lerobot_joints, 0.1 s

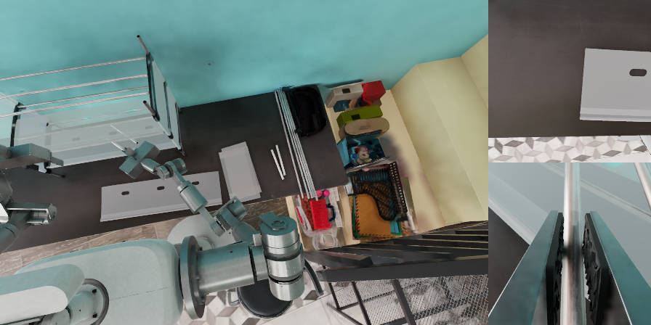R joints 121 -109 -113 -54 28 33 -29, 542 164 168, 59 65 -47, 69 -71 -12, 10. L joints -125 -85 107 -112 -24 140 -30, 483 418 310, 3 -3 -100, 0 -100 3, 94. Camera 70 -319 1260, 27 -5 -96, -20 -98 0
{"right_j1.pos": 120.9, "right_j2.pos": -108.9, "right_j3.pos": -112.5, "right_j4.pos": -53.7, "right_j5.pos": 28.4, "right_j6.pos": 32.8, "right_j7.pos": -29.3, "right_grip.pos": 10, "left_j1.pos": -124.5, "left_j2.pos": -84.7, "left_j3.pos": 106.6, "left_j4.pos": -111.7, "left_j5.pos": -23.6, "left_j6.pos": 139.5, "left_j7.pos": -30.1, "left_grip.pos": 100}

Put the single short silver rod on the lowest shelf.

{"right_j1.pos": 130.1, "right_j2.pos": -110.2, "right_j3.pos": -116.2, "right_j4.pos": -44.6, "right_j5.pos": 25.7, "right_j6.pos": 31.8, "right_j7.pos": -23.9, "right_grip.pos": 0, "left_j1.pos": -124.5, "left_j2.pos": -84.7, "left_j3.pos": 106.6, "left_j4.pos": -111.7, "left_j5.pos": -23.6, "left_j6.pos": 139.5, "left_j7.pos": -30.1, "left_grip.pos": 100}
